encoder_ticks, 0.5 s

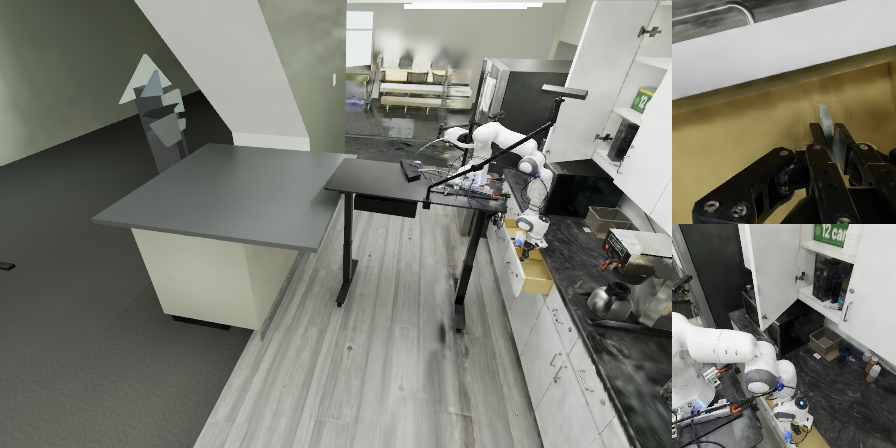R joints -30 96 1 -86 0 177 -21, 385 -208 -112, -8 6 -99, 17 98 4, 14. Camera -323 -2318 1355, -24 81 -54, 96 28 0
1712,3141,2059,1071,2047,4057,1808,14

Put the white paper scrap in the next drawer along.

1710,3181,2063,1126,2038,4045,1795,0
